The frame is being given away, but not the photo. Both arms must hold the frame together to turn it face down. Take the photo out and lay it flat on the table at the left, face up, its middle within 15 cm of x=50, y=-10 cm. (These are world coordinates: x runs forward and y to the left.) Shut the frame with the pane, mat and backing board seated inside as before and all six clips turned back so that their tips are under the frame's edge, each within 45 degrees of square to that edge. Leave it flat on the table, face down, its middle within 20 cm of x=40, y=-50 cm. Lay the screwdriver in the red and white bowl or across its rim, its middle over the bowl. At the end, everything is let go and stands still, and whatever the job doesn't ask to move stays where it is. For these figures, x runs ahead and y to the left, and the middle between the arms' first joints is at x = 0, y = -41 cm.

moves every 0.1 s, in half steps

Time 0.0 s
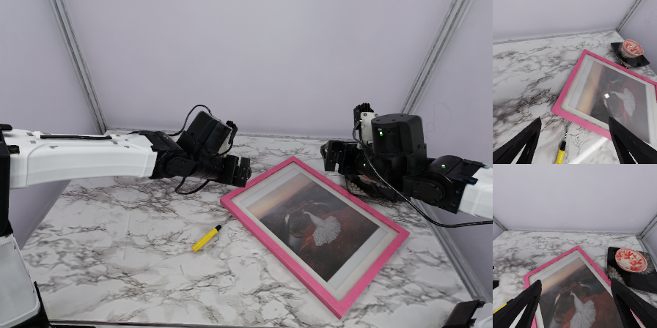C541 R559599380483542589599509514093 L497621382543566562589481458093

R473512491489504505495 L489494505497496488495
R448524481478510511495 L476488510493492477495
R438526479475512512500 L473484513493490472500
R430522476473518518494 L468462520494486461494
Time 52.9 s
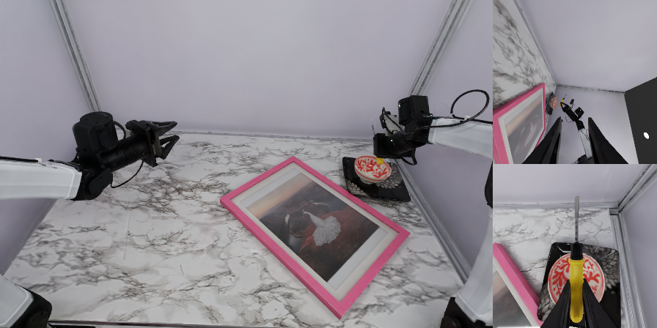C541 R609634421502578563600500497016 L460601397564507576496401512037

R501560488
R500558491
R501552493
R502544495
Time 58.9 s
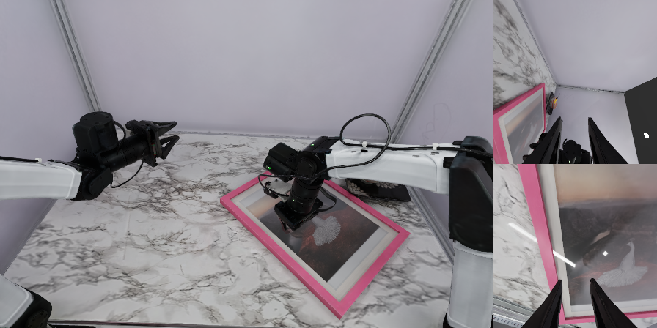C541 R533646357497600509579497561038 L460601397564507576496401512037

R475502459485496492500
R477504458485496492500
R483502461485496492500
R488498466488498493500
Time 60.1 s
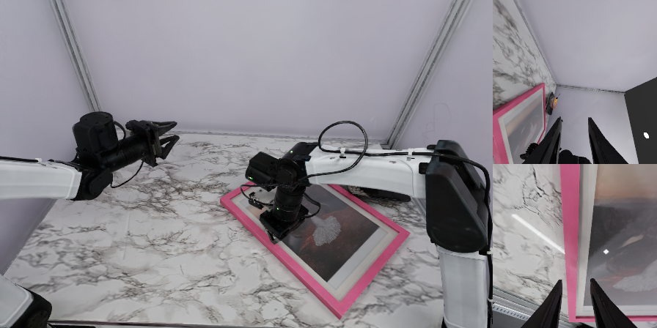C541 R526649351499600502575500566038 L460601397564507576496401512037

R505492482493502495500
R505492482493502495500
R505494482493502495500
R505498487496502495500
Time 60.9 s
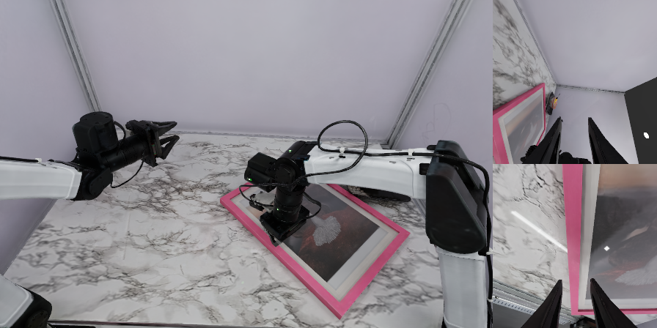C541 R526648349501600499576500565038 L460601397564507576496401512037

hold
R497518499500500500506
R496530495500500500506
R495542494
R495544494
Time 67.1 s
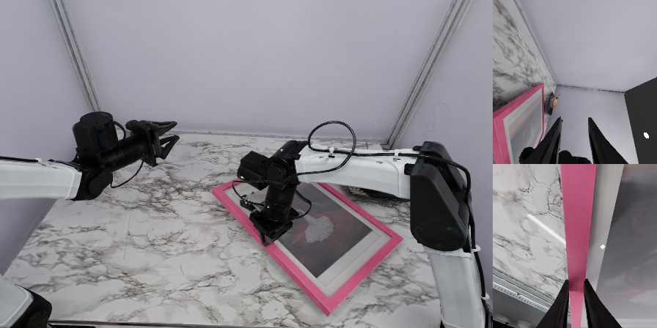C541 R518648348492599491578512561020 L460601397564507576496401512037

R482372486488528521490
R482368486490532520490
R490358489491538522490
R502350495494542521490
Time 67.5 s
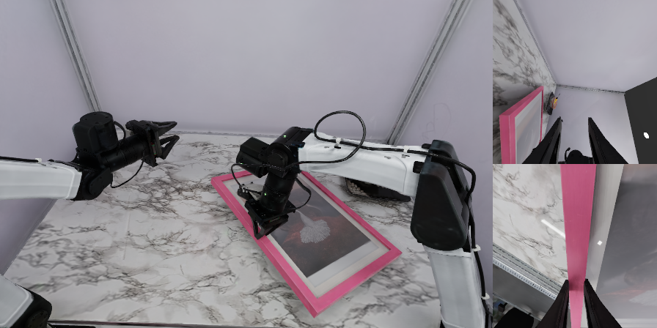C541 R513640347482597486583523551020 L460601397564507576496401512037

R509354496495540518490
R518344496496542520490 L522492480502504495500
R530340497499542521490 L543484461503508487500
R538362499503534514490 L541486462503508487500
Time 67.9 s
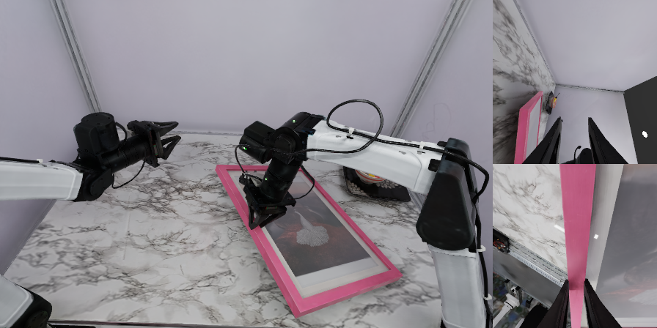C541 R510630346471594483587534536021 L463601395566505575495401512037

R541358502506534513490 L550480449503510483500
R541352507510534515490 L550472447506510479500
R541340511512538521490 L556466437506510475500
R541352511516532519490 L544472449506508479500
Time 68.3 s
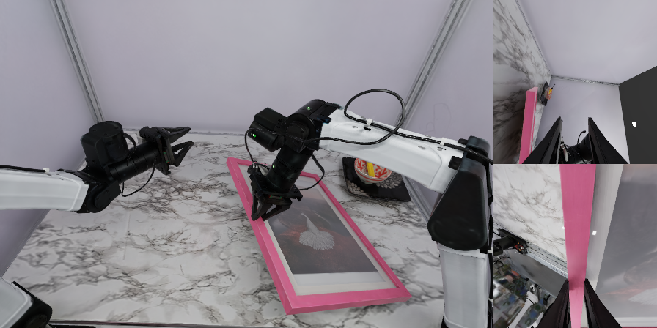C541 R511622346463591482589540522020 L472599387571499570489401511037

R543350510517530521490 L538470455504506480500
R545348509520532522490 L537468453505504478500
R547342510519536524490 L547466441503506474500
R545358509520530522490 L540474449503506479500
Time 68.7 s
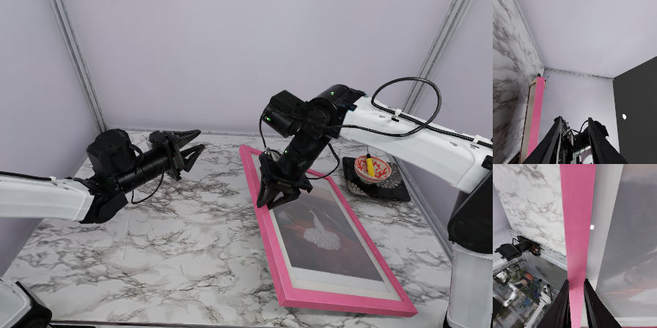C541 R513612347456589486589545510020 L479596380574492566481402510037

R545356509520530523490 L533472455503506479500
R546356507521530525490 L536470456503504479500
R547348506523534529490 L548470443503506474500
R543362506524528526490 L542480450501506479500
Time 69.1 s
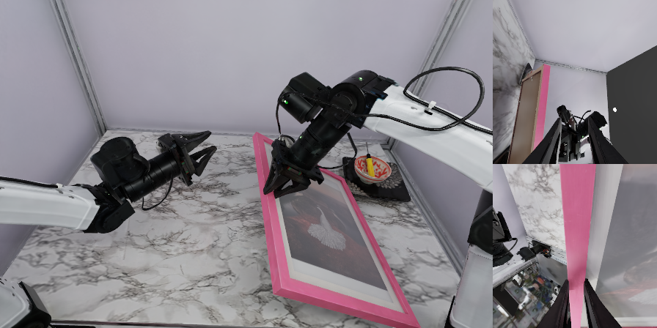C541 R515602347449586492586551500020 L487590372576483562472404508037

R545364505525528528490 L535484458499506480500
R548368503526530530490 L539492465497504481500
R551366504525534532490 L555490457498506479500
R553362503526536534490 L566490448498510479500
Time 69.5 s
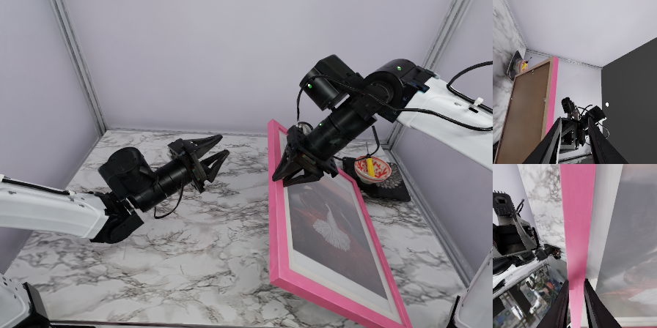C541 R519593346441581499581558492020 L494589365578477559465407509037

R555350502529538537490 L567478451501510475500
R553350503532538538490 L565460459504508471500
R552358506531538536490 L563450465506508471500
R545378509530532530490 L547458473504506476500
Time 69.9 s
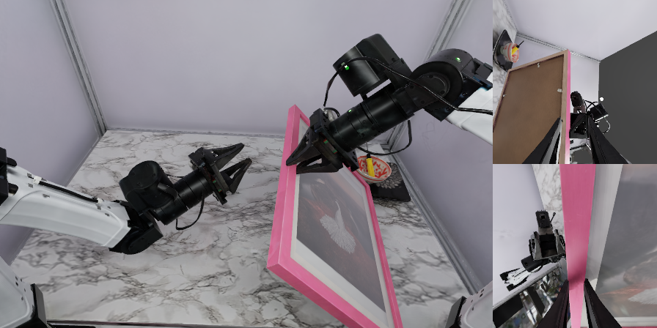C541 R523582344433574510572567483020 L505587358579470554458410511037

R536400514527524523490 L536464478503504479500
R528416517527518518490 L531472482502502481500
R524426517526514516490 L536476482500504482500
R524426517528512515490 L535480481499506485500
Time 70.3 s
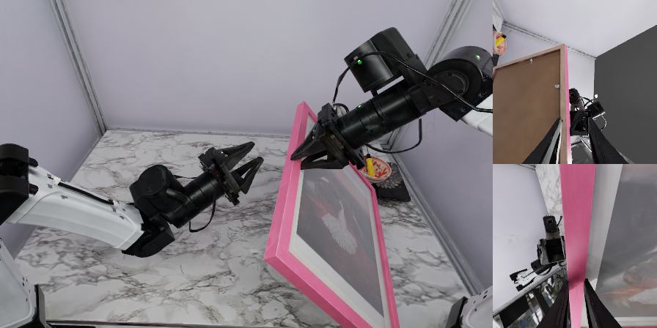C541 R524580344432573512570569480020 L509584356577463552452413510037

R523426515528512515490 L528482484500504487500
R523422515529512515490 L522482487500504487500
R522424514527510514490 L522486487499504489500
R520434508522506514490 L524488486499504489500
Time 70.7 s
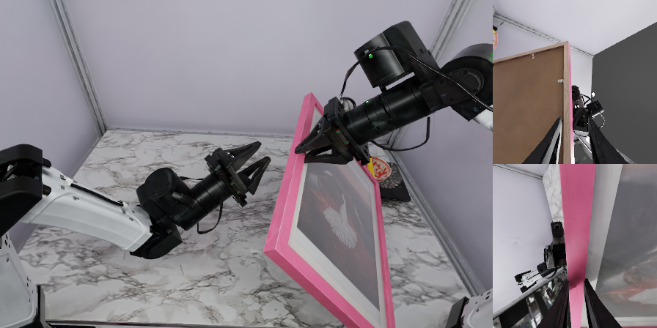C541 R526575346431570520567572482020 L512583354576460551449415510037

R511450504516504510490 L524488486498504492500
R501472502510500506490 L522488487498504492500
R494492501 L515492490499504494500
R491504504 L513494494497502495500
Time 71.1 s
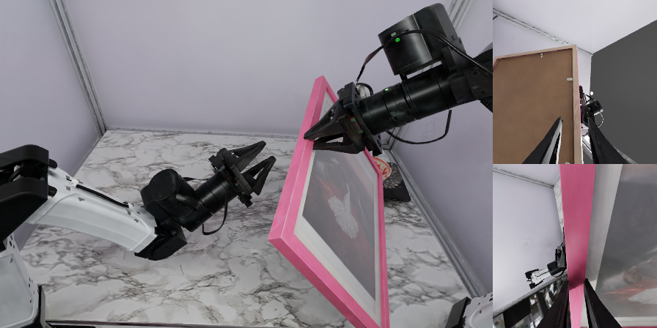C541 R529569346429565526564575485020 L514582353576458550447416510037

R493508504 L511498495
R493508504 L511498495
R493508504 L511498495
R493508504 L511498495
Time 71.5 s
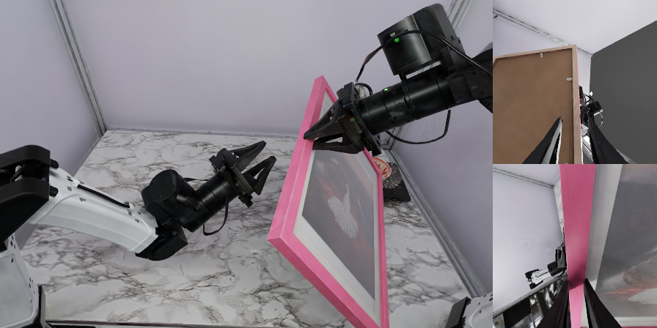C541 R528570346429566525564575485020 L514581353575458550446416510037

R495506503 L509498496
R496504500 L505500496
hold
hold
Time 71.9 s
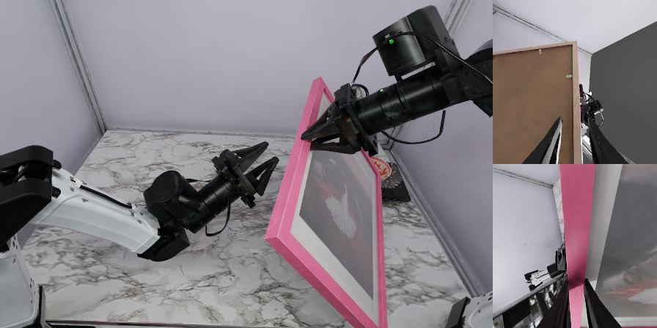C541 R528570347429566525564575485020 L515581353575457550446417511037

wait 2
L513490496499502494500
L526478489498504487500
L537468484497506481500
L540464481496506478500
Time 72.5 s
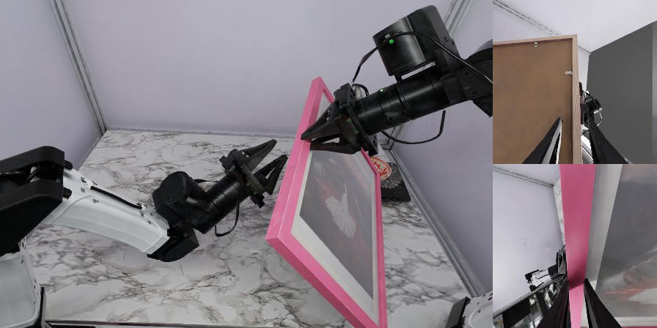C541 R528570347429566525564575485020 L519579351574454549442420512037

L529470486497504484500
L519476493497502490500
L510482497
L511484499
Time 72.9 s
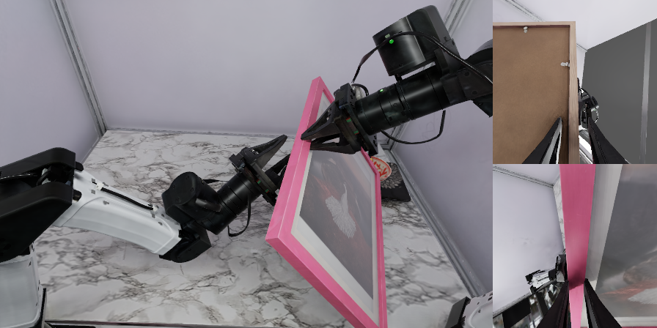C541 R528570347429566525564575485020 L523574349571448548436425514037

L515488499
L520492495
L519502497496498506500
L515508499497500508500
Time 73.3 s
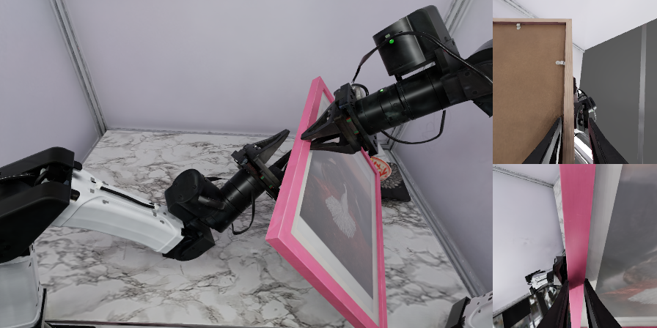C541 R528570347429566525564575485020 L524572349569447549434426514037

L513506496499502507462
L513506496501502506462
L509504496502502504479
R504504500 L505498497501502502487
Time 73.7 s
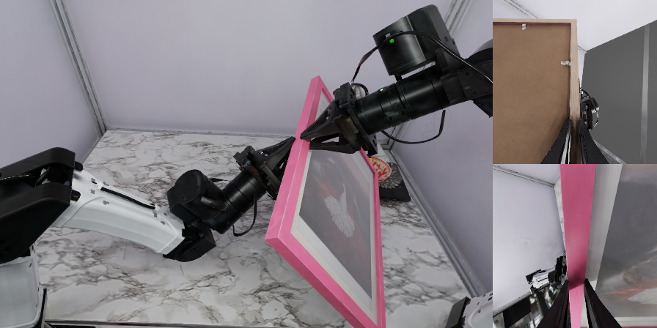C541 R527570347428565525564576486020 L525573349570449549435425515014

R504504500 L505498497501502502487
R504504500 L505498497501502502486
R504504500 L505498497
R504504500 L505498497
R502504499 L504500498
R502506499
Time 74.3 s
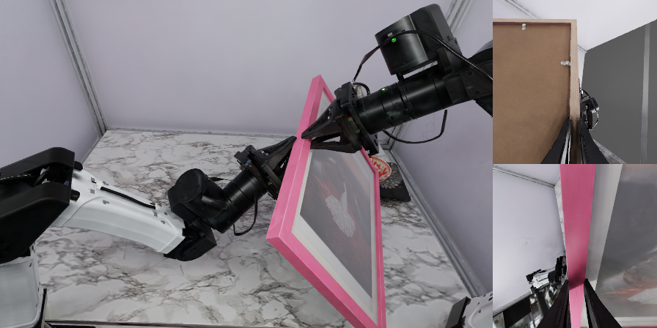C541 R528570347428565525564576486020 L525572349571449549436425515014

R500506500
R500506500
R500506500
R500506500
R500506500
R500506500
R500506500
R500504500
R500504500
R486500512504504513490 L486494516506504517490
R472496525510508529490 L468490531513506531490
R455492535517510543490 L455484540518510547490
R436484542521508552490 L442478544524510553490
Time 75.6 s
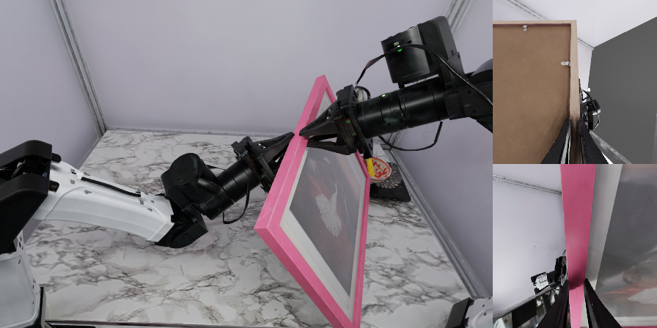C541 R526570350423555533553583486020 L523572352580458543448416515014

R430480543524506553490 L435476545524510553490
R431480541524506553490 L434476543525510550490
R432480538526506552490 L437476540525510550490
R435476536526506554490 L441470538526512549490
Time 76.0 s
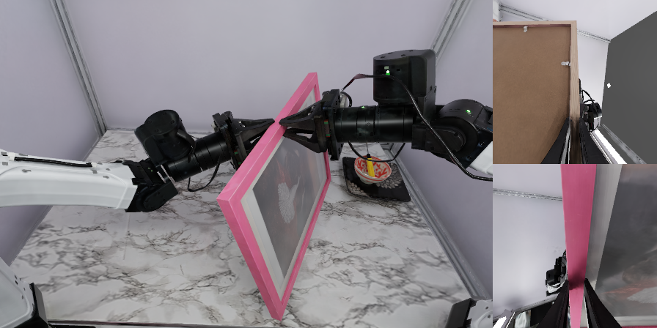C541 R517570357415531542530595490020 L515571360591477534472404510014

R439470534529508555490 L442462535529512550490
R438468533531508554490 L442460533529512550490
R433470531533506553490 L436464529531512549490
R428476531534506552490 L432470529531510549490
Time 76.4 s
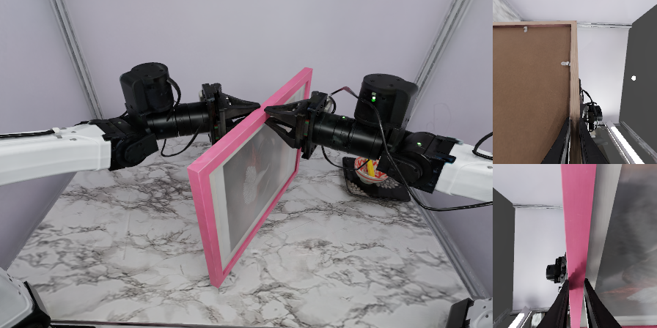C541 R510567364414504551505600499020 L508567367597498525498400500014

R424482526538504550490 L427476524535510548490
R424486522540506550490 L427480520536510547490
R421490516543506548490 L425484515538512546490
R424496513545508547490 L427488514539512543490
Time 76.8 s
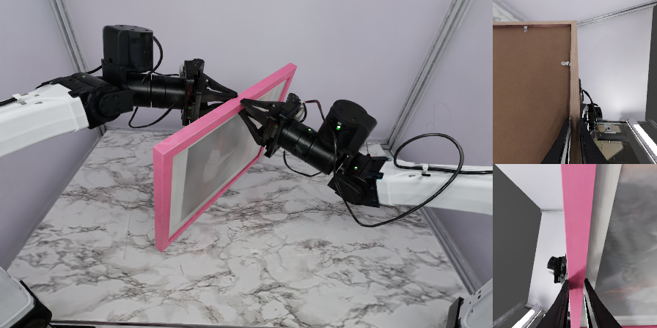C541 R498566370419476554480597514020 L496565373596519522523404486014

R426500512546510544490 L426492516541514542490
R424498513546510544490 L426492512540516541490
R423494511549512541490 L427488509542516540490
R424492508551514540490 L426484507544518539490
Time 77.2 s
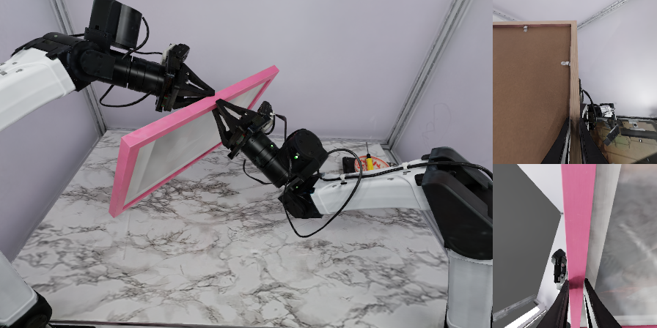C541 R486569375431449552459586529020 L484567378590538521543415471014

R433492504550516538490 L431484505543518537490
R442492500544514532490 L440486500538518533490
R454496496537512526490 L452490497531516527490
R471496490529510515490 L469490491521512516490
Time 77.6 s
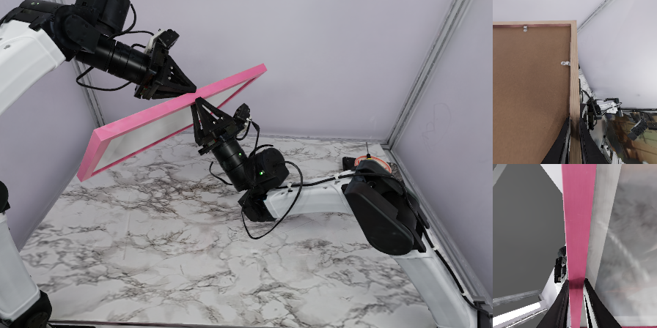C541 R476569378446430546447571545020 L475566380583551522555429455014

R475496490525508510490 L474490493518510514490
R478496491524506508490 L477488494517508512490
R476494496524504508490 L474488497517508512490
R477498498521504507490 L477492498514506511490
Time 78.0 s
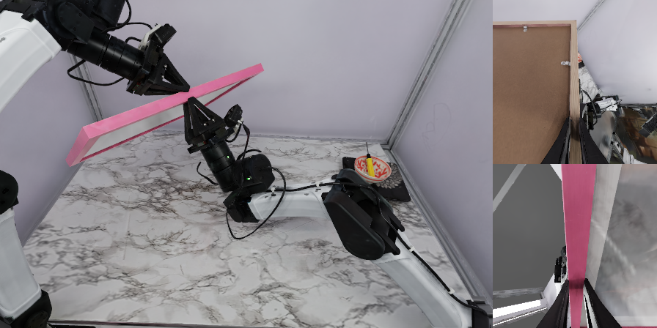C541 R473569378452423543443564552020 L472566380580555523558437449014

R480502496518504505490 L477494498512506510490
R479500494518502505490 L479494497511506508490
R480500496518502505490 L479492497511504508490
R480500496517502503490 L480492496510504506490
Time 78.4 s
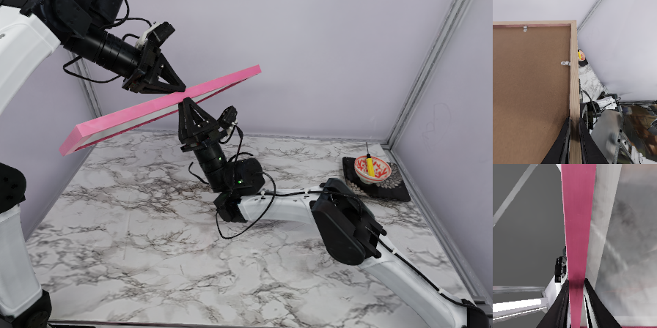C541 R470569379458419540441558556020 L470566381578558524560442445014

R486500494513500500490 L485492496506504504490
R490498494512500497490 L490490494
R492498493511500495490 L493490495
R492498493510498493490 L493490495
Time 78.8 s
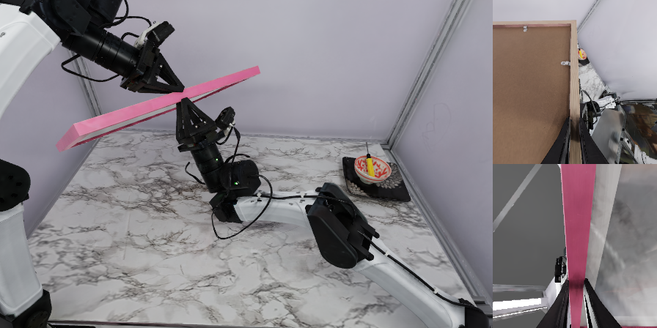C541 R469570379460418540440557557020 L470566381577560523561444444014

R493498495510498493490 L493490495
R493498495510498493490 L493490495
R495498494510498493490 L494490496
R494498492510498493490 L496492495
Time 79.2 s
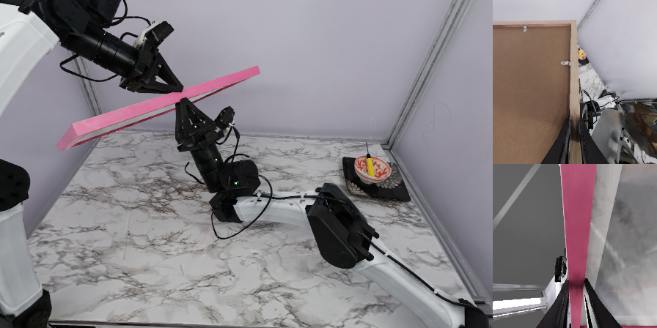C541 R469569379459418539441557557020 L469566381577559523560443443014

R493498490509496496490 L496492497
R494498492507496496490 L496492497
R494498492507498496490 L499492498
R496500493 L499492498
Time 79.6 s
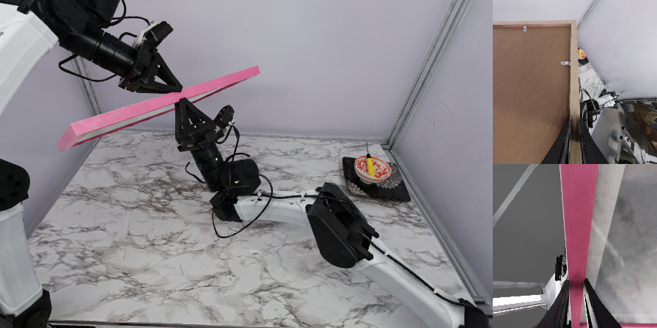C541 R469569379457417537441556558020 L469566380578559522559443443014

R496498493 L499494498
R498500496 L499494498
L499494498
hold
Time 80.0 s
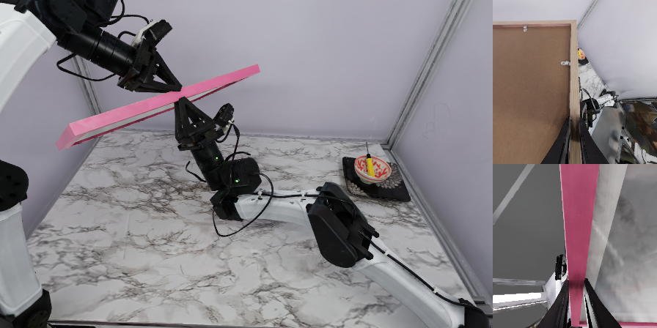C541 R468569378457417535441556559020 L469565380578559523559444442014

R501504502
R501504502
R501504502
R501504502
R501504502
R501504502
R501504502
R501504502498500501527
R501504502498500501527
R501504502496500502525
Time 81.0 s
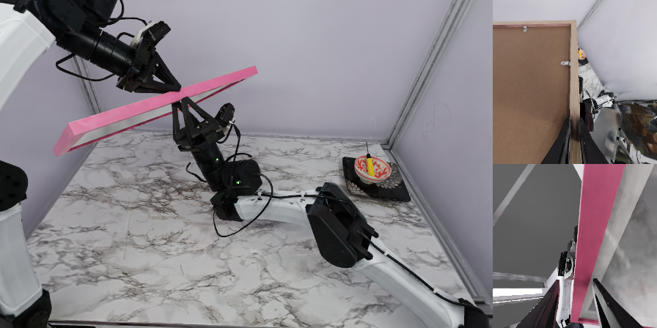C541 R469568376457415531442552562046 L468566380578559522561441447014

R498506514489500501500 L502498504510502502490
R498504519485500501500 L503496505513504503490
R498504519487498500500 L501496506514504502490
R499504521487500500500 L502494508513504503490
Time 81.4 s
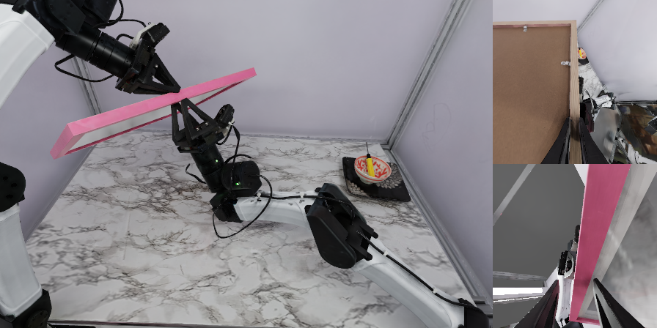C541 R469569376457415531442552562046 L468566379577559522561440448014

R508522512479500488500 L502494508512504501490
R516540501469500477500 L504492507511504499490
R545540491466502468500 L504492507509502500490
R582498476474504475500 L504492507506502499490
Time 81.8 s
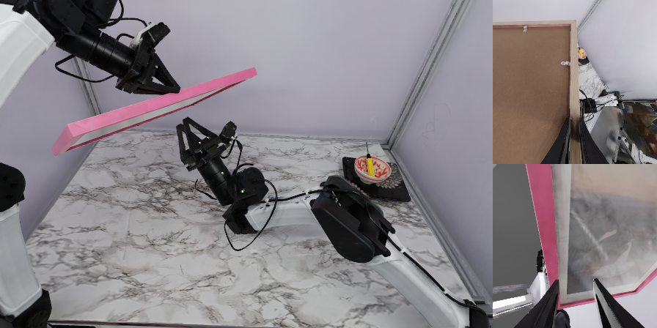C541 R469584379442434548456574550046 L468566379577560523561442445014

R577456471489504492500 L504494507506500499490
R585444474497504495500 L504492507
R587462482497504490500 L504492507
R598496486494506478500 L503494505
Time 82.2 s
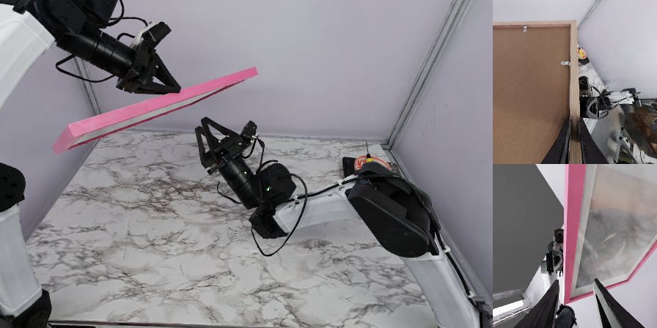C541 R481582374438443554464582546046 L468566380577560523561443444014

R577486489497504486500 L501494506
R579472488501504488500 L507498496502502499490
R577478485501502484500 L514502488500506500490
R589498481497502475500 L519506480500508500490
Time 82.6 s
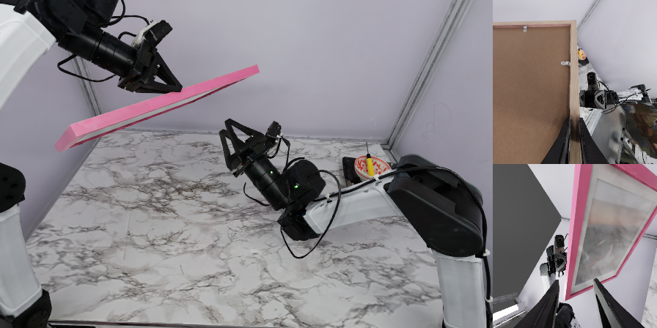C541 R493582374435452559474587542046 L469566380577559523560444443014

R569490482499502480500 L515506481500508500490
R573484484499502480500 L513510480498506501490
R573494484499502476500 L510510480498506501490
R584512481496502469500 L512510474498506501490
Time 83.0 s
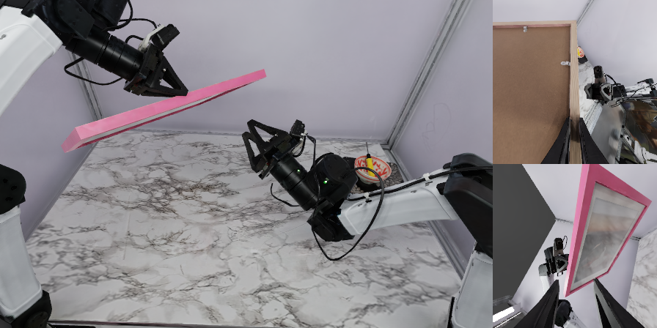C541 R505581372432461562483591539046 L472567378578559520558444441014

R566504485499502476500 L510506475498506501490
R569502486499502476500 L509504473500506500490
R568512484496502473500 L507502474500506500490
R581528483492502466500 L509506473500506500490
